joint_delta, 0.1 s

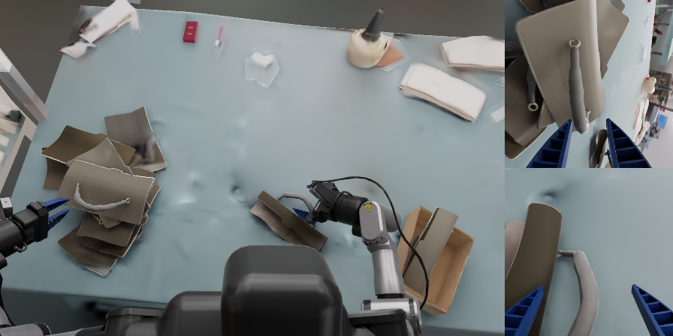R joints -15 -25 -3 -83 113 -66 21, 439 -173 66, 43 63 -65, 83 -55 2, 89. L joints 5 68 21 -58 -58 -75 -97, 359 530 218, 66 -47 -58, 53 -26 81, 34. Camera 13 16 1252, 41 -1 -91, 0 -100 1

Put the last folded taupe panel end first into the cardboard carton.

R500500500500500500500501 L500500500500500500500499
